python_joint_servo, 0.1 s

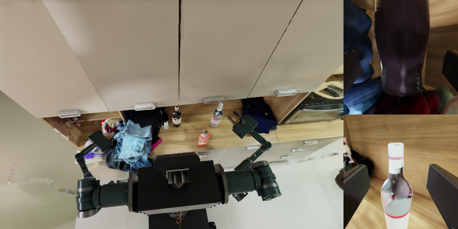R joints -97 98 148 -111 92 92 -80, 465 -429 268, 82 57 -1, 57 -82 1, 56. L joints 70 84 -122 -61 108 -74 96, 521 444 83, 69 -68 -25, 70 71 0, 79. Camera -135 19 1393, 50 -3 -86, -10 -99 -2
right.servo_j([-1.696, 1.708, 2.582, -1.929, 1.608, 1.613, -1.399])
right.gripper.move(0.056)
left.servo_j([1.229, 1.473, -2.128, -1.061, 1.889, -1.290, 1.675])
left.gripper.move(0.079)

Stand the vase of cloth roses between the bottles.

right.servo_j([-1.696, 1.705, 2.581, -1.914, 1.609, 1.612, -1.409])
left.servo_j([1.207, 1.456, -2.123, -1.026, 1.885, -1.311, 1.688])
left.gripper.move(0.080)
